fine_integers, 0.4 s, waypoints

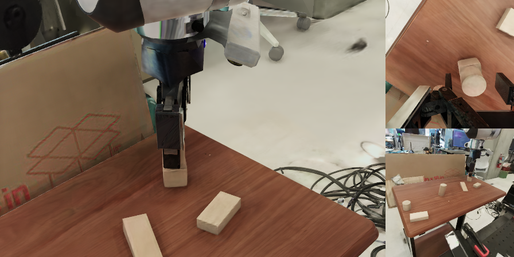R 662 -156 51, -1 0 -100, -67 74 1, 59. Camera 159 295 508, 61 -58 -54, -69 -72 0
66244,-15578,5128,11323,-29241,-55,5873

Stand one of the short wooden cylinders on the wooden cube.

66244,-15578,9628,11238,-29314,-38,5824
